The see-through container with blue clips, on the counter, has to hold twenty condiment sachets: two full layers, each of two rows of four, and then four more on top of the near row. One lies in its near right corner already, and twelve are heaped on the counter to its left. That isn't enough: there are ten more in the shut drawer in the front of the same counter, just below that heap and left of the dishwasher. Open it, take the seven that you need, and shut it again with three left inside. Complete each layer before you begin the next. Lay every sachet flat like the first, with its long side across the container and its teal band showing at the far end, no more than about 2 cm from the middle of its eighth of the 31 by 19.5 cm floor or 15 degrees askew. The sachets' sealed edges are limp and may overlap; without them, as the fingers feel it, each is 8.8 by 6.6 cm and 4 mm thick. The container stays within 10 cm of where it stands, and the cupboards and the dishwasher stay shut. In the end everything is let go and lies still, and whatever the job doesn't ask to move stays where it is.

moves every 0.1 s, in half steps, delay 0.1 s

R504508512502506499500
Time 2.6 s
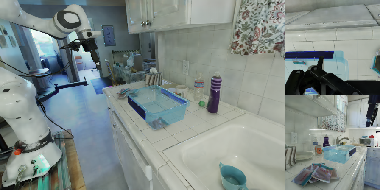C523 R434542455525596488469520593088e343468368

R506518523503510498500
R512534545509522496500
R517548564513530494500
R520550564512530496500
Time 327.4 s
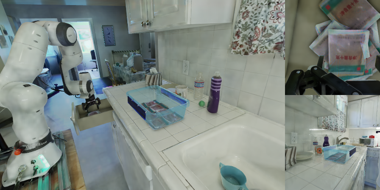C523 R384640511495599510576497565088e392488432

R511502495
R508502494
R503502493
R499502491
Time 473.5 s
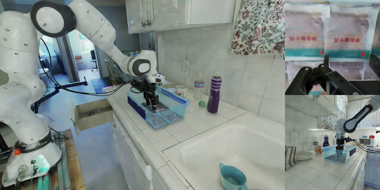C523 R506604446500600499454501589071e420478387

R495352503
R489336505
R461356532499502498516
R437382556499504498516
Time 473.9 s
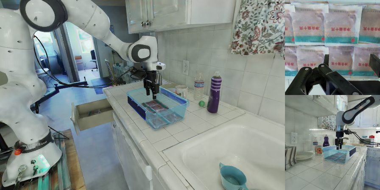C523 R506584448500600499454501589073e414474387

R424430570499506498513
R421466572499508498500
R423490568499510498500
R441502541499508498500
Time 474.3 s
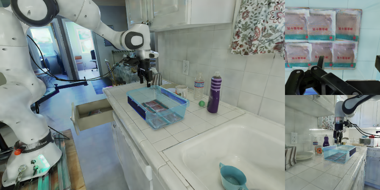C523 R497572460500600500454500589088e407470389

R443504537499510498500
R441502541501512497500
R434500553502512496500
R445500540501510494500
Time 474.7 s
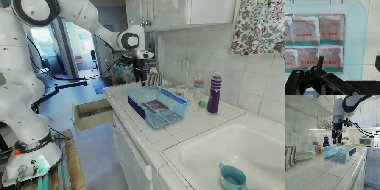C523 R489573468499600500457499590088e405470391

R443500544501510494500
R443500547501510494500
R437500556503512493500
R449500542503510493500
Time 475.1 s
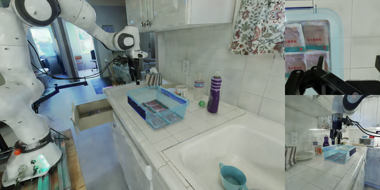C523 R481573477498600501459499591088e404470393

R447502544503510493500
R443502544503510493500
R437504553503512493500
R448504541501510494500
